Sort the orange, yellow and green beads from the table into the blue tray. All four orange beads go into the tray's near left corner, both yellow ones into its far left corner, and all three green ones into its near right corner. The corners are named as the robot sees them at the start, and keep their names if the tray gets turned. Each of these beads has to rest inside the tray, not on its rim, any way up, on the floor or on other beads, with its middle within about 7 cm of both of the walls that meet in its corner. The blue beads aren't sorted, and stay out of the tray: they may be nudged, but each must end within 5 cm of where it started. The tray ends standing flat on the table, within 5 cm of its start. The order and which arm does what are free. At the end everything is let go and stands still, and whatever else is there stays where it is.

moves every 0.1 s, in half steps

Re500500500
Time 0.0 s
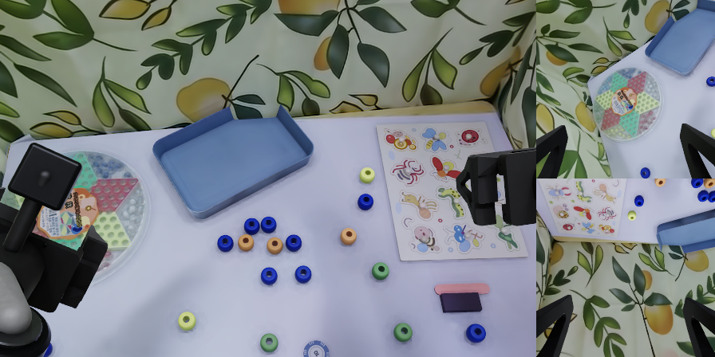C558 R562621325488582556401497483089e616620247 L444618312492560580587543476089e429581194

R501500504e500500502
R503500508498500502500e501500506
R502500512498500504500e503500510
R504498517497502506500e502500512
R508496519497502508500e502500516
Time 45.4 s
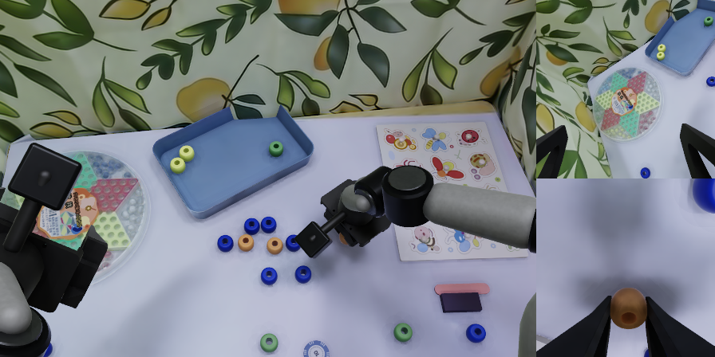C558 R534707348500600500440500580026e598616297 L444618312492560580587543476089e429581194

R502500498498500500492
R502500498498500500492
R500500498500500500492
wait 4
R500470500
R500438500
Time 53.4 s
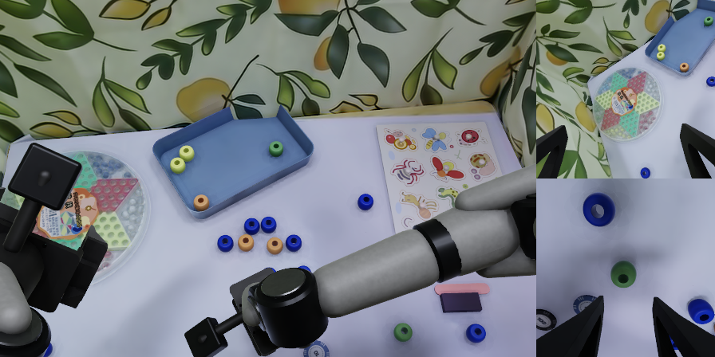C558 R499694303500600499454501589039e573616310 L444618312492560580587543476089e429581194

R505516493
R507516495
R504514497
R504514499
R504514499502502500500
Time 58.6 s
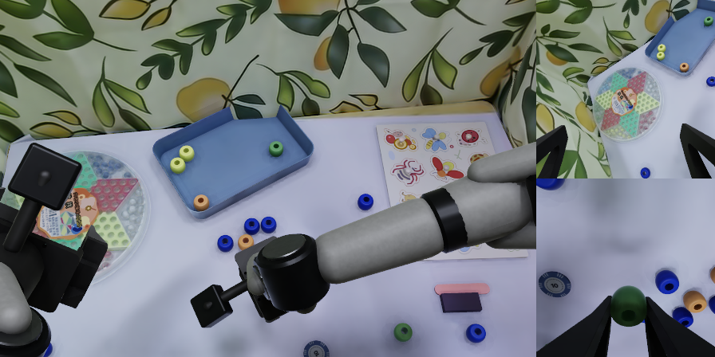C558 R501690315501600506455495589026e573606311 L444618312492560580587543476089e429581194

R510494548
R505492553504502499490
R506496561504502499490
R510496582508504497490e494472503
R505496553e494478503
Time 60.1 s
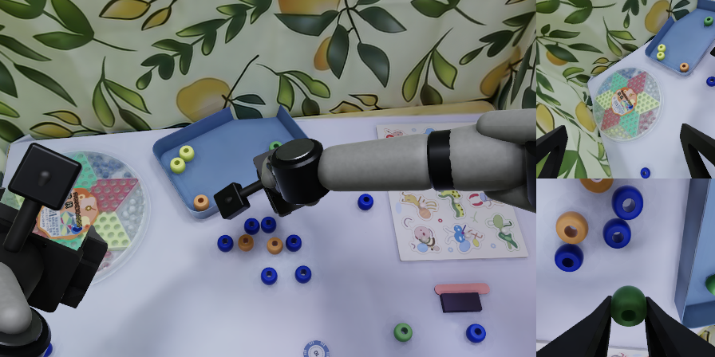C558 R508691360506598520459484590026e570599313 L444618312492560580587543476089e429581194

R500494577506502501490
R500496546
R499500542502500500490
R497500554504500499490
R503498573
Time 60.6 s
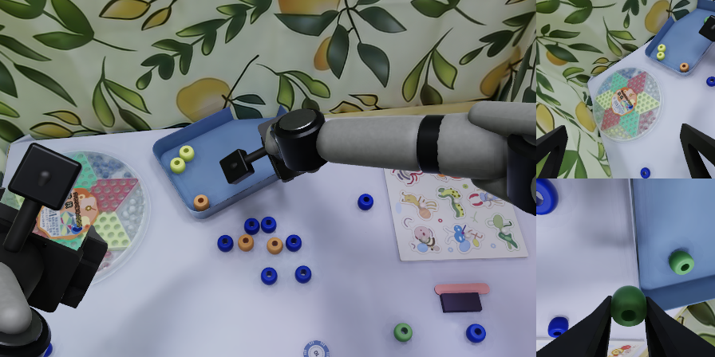C558 R510690376507596525461479590026e566600315 L444618312492560580587543476089e429581194

R496496544502500500490
R495502542502500500490
R495506554504500501490
R501506571504502499490
R499504542
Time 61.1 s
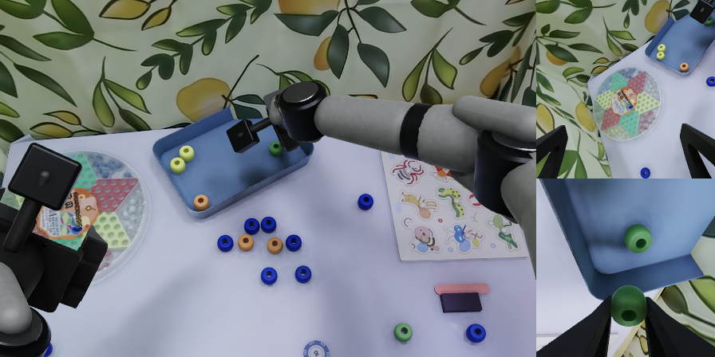C558 R512690392508595530462475589026e559604316 L444618312492560580587543476089e429581194

R489524523500500500490
R487538521
R495544522502500502490
R494532519
R489518511
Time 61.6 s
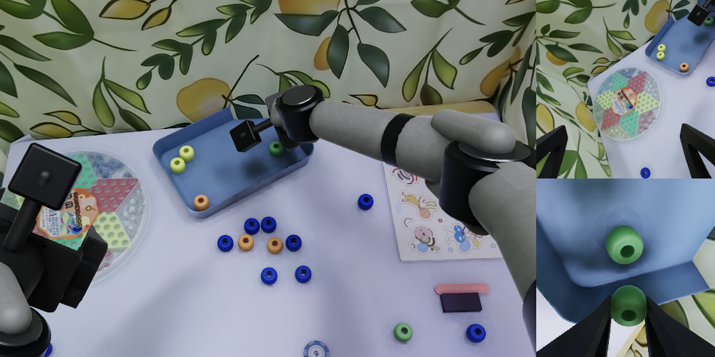C558 R513698397509595531462474589026e553610316 L444618312492560580587543476089e429581194

R487514504
R488516500
R492518499
R492516499
R490510501
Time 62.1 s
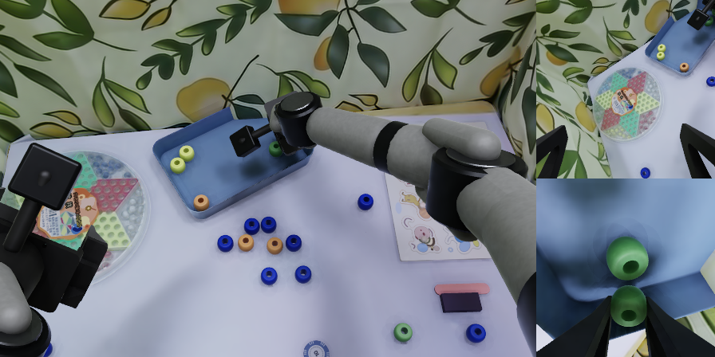C558 R512703397509595531462474589026e551612316 L444618312492560580587543476089e429581194

R490508501
R490510499
R492510499
R492506501
R492500501
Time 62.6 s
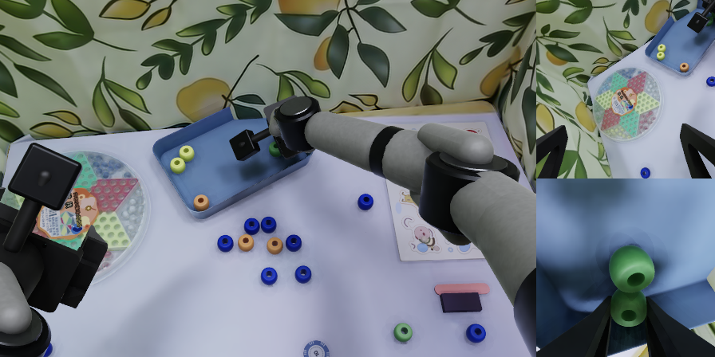C558 R512705397509595531462474589026e550614316 L444618312492560580587543476089e429581194

R492496501
R492498501
R494498501500500500515
R492498501500500500515
R494498499500500500514
hold
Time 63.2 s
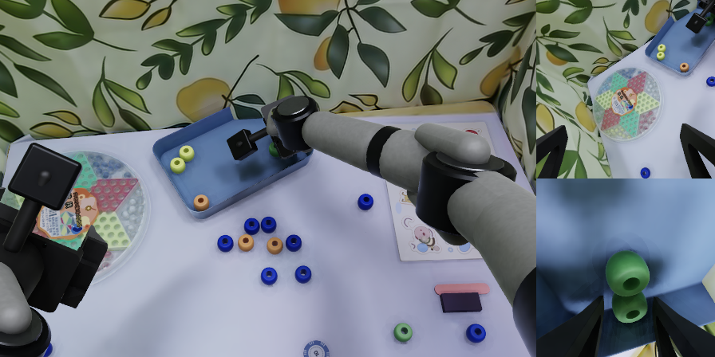C558 R511705397508595531461474588039e549614316 L444618312492560580587543476089e429581194

hold
hold
R499476492
R498454486
R497432475498500500500
R505424472496502499500
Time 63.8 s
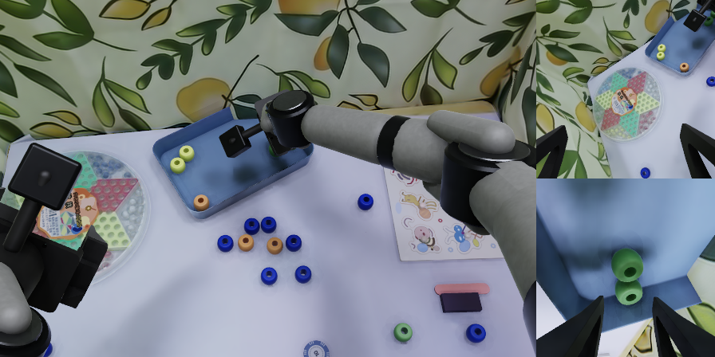C558 R508697394507595531460474588039e554609316 L444618312492560580587543476089e429581194

R506446452490500501495
R506466440488500500495
R505482430486500500500
R506490450490500499500
R504492452492500499500
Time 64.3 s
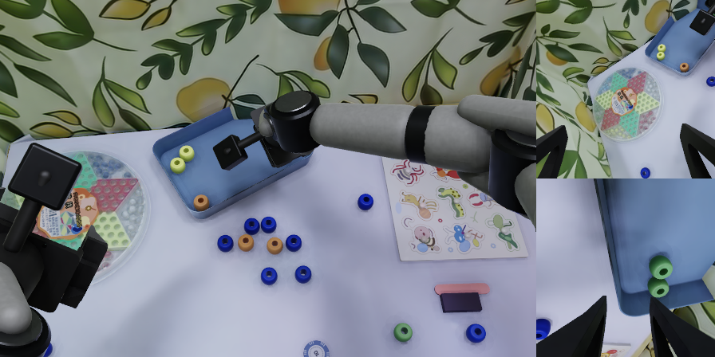C558 R506689379505597523459481589034e563600315 L444618312492560580587543476089e429581194

R502496440490500501500
R498502423486498500500
R503500448490500499500
R502500450492500501500
R500500437490500501500
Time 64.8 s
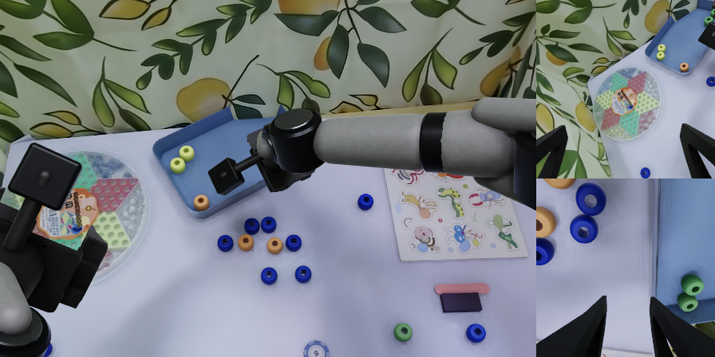C558 R504688364503599514457488590034e567598314 L444618312492560580587543476089e429581194

R498504423486498500500
R498502449492500501500
R502510456492500501500
R504520452492500501500
R501524446490500501500
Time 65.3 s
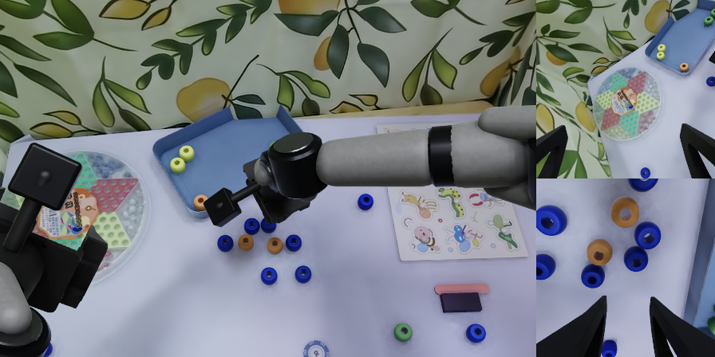C558 R503691350502600506455495589034e570598313 L444618312492560580587543476089e429581194

R500522454492500501500
R500514470
R502518482496500499500
R503522490
R503524492496500499500
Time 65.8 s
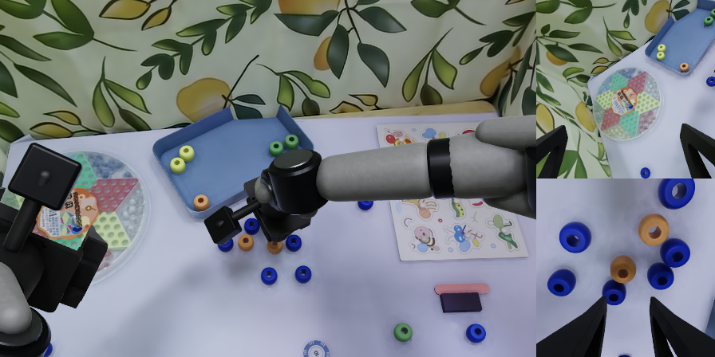C558 R503695345502600502456499590034e571601313 L444618312492560580587543476089e429581194

R499520492
R497516494
R497514496498498502500
R497514496
R499514496
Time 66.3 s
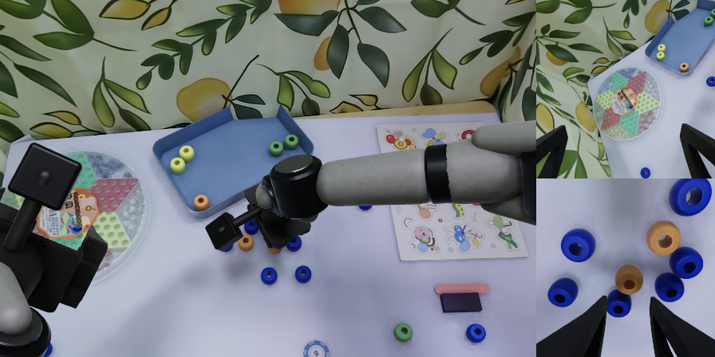C558 R503698343501600500455500589034e571603313 L444618312492560580587543476089e429581194

R497510496
R498508498
R498504500
hold
hold
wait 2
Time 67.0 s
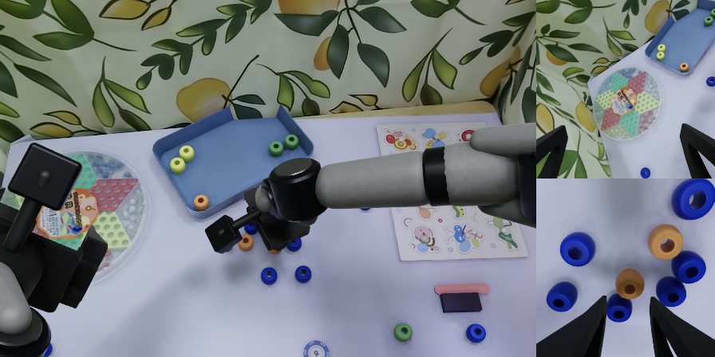C558 R503699343501600500455500589034e570604313 L444618312492560580587543476089e429581194

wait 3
R500504500
R500510502
R500514502
R500512500
R498512500
R498508500
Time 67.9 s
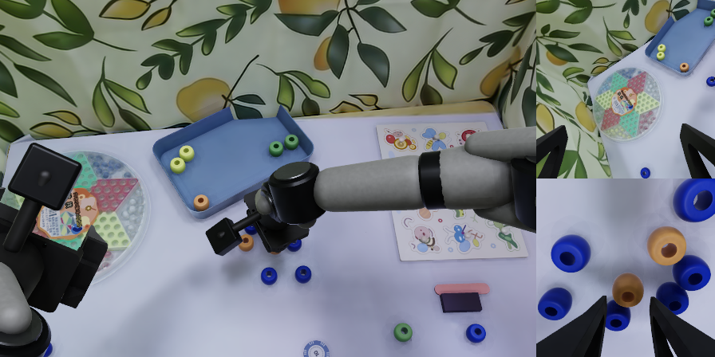C558 R503702343501600500455500589034e570606313 L444618312492560580587543476089e429581194

R498508500
R500508500
R500512500
R500512498
R500512500
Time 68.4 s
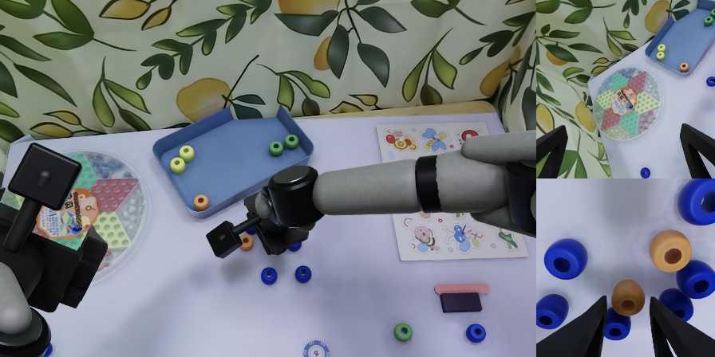C558 R503705343501600500455500589034e569607313 L444618312492560580587543476089e429581194

R498512500
R500512500
R498512498
R500508498
R500504498
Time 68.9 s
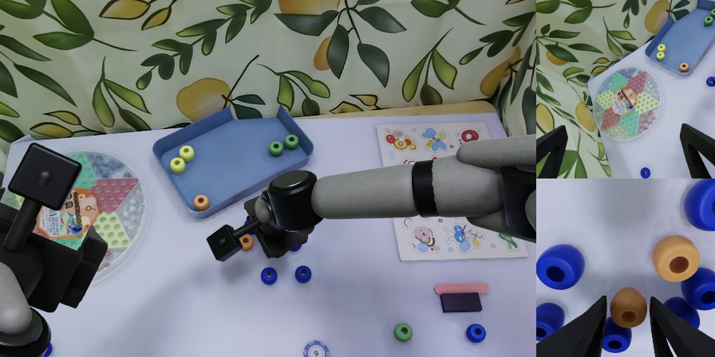C558 R503707343501600500455500589034e568609313 L444618312492560580587543476089e429581194

hold
R500500502498500500484
R500500500498500500484
R500500500500500500492
R500500500500500500492
R500500500498502500492
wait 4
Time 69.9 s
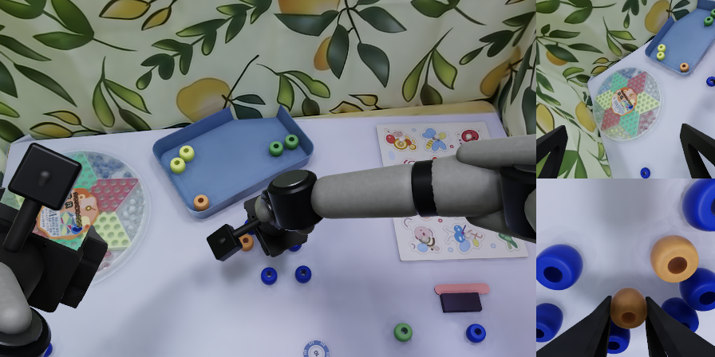C558 R503707344501600500455500589026e568608313 L444618312492560580587543476089e429581194

R500470498500498500474
R500440498
R483414520503484504490
R472412545505472509490
R457438553505470509490
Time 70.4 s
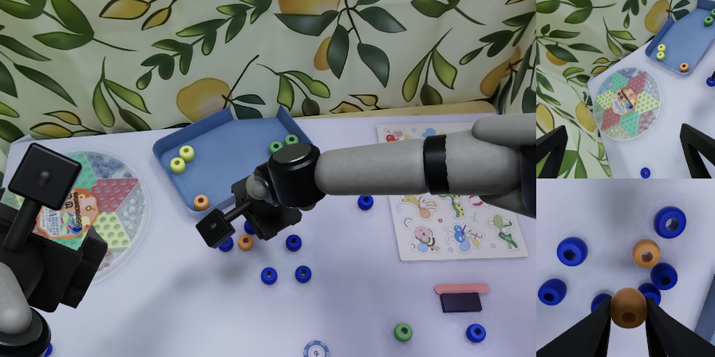C558 R497693346496600499443498582026e569601313 L444618312492560580587543476089e429581194

R454468559507474507490
R454486549505476505490
R443492539503474506490
R440494547503474506490
R444498545503476506490
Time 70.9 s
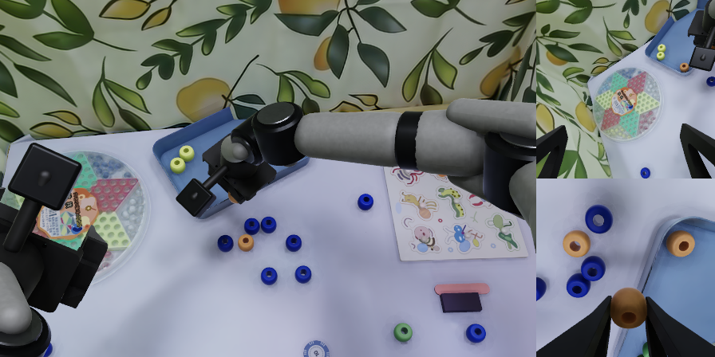C558 R485690360491600502427492568026e560602316 L444618312492560580587543476089e429581194

R444502541503476506490
R440506541505474507490
R443508539505476507490
R452530528503478506490
R463548520503480504490
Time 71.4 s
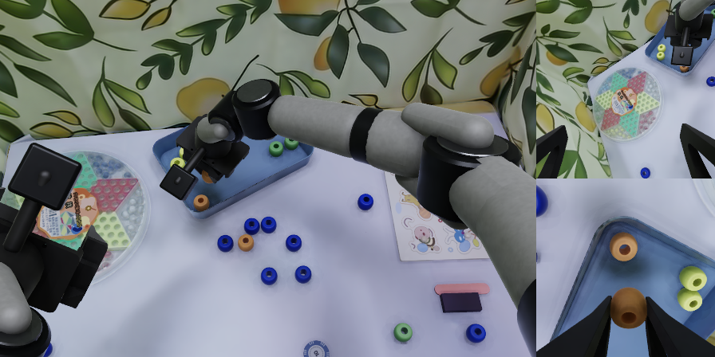C558 R474694371486599504416486552026e547608317 L444618312492560580587543476089e429581194

R472552513503484504490
R477542503501490504490
R482530500501496504490
R488524500
R492520499
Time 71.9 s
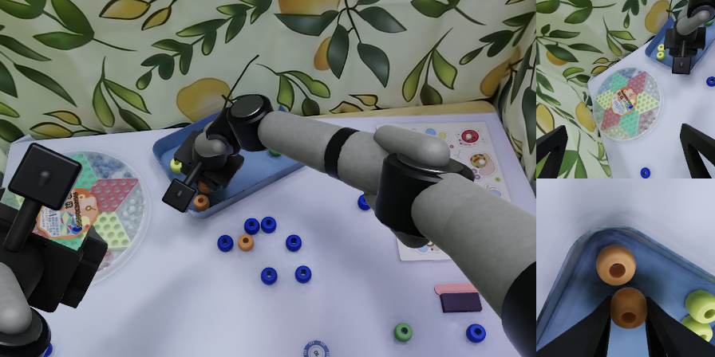C558 R472704372485599504413485547026e538614315 L444618312492560580587543476089e429581194

R491510495
R485500492
R485496492
R489496495
R491496495
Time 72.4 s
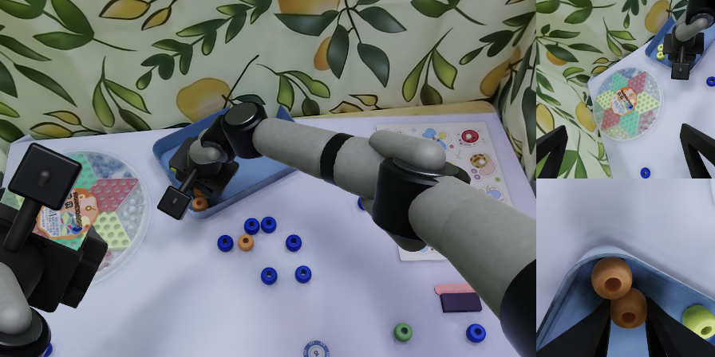C558 R469705370484599504413484546026e538615315 L444618312492560580587543476089e429581194

R492498497
R496498498
hold
hold
R501498504500500502514
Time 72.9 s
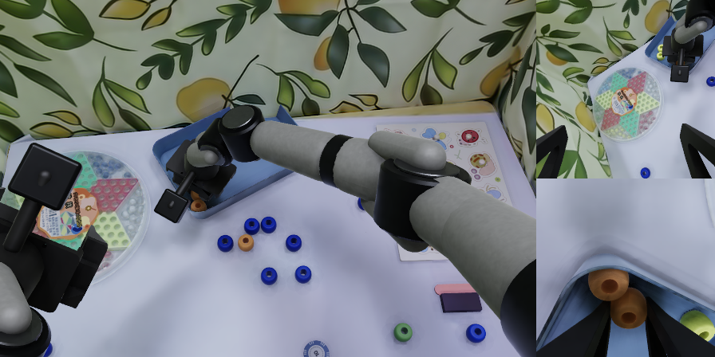C558 R468705368484599504413484546026e538615315 L444618312492560580587543476089e429581194

R501498504500500502508
R500498502500500500507
hold
hold
hold
R502476500
